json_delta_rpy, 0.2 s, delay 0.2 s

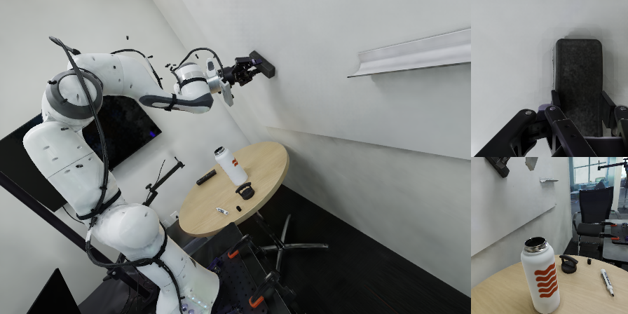R 679 287 485, 94 -22 -27, -2 73 -68, 43. Camera 261 -606 593, 13 92 -36, 77 -32 -55

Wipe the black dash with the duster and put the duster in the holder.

{"arm": {"position": {"x": -6.8, "y": -15.4, "z": -0.8}, "grip": 0.03}}
